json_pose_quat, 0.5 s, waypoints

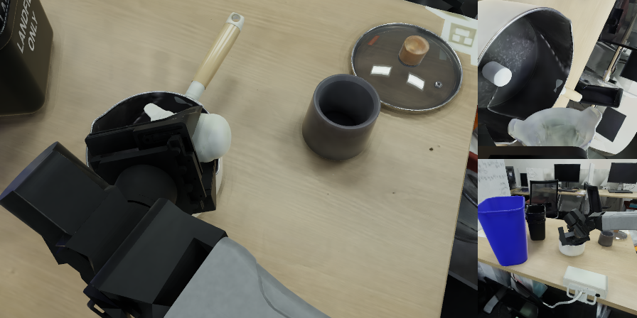R 614 26 136, 63 -57 -53, 55 -15 82, 55. Camera 403 153 559, 35 -29 -89, -63 -77 1
{"arm": {"position": [0.614, 0.026, 0.136], "rotation": [0.467, 0.745, 0.457, 0.136], "gripper": 0.055}}

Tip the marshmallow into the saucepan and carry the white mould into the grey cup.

{"arm": {"position": [0.603, 0.019, 0.154], "rotation": [0.488, 0.786, 0.281, 0.255], "gripper": 0.052}}
